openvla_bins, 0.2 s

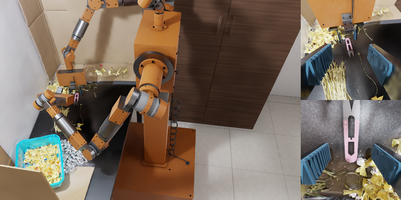R -461 -45 1640, 2 77 63, -100 7 -6, 60. L -468 -26 1457, 11 -17 98, 99 10 -9, 50. Camera 1196, 0 -68 -74

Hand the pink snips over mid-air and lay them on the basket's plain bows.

128 129 129 128 128 128 144 128 128 128 128 128 128 145
